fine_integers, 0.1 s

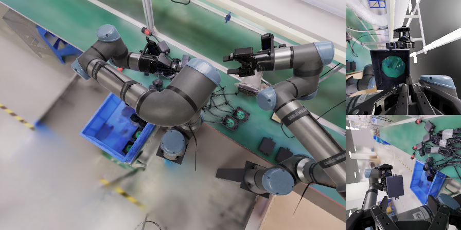R 329 157 637, -17 87 -45, 7 -45 -89, 87. L 249 321 638, 2 -98 21, -8 20 98, 3. Camera -112 215 1239, 28 11 -96, 35 -94 0
32936,15697,63656,-20353,-1768,1369,8685,24854,32116,63850,13624,-406,784,291

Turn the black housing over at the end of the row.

33867,19480,66972,-19586,-2069,1454,8732,28160,28154,68017,12190,-211,970,0
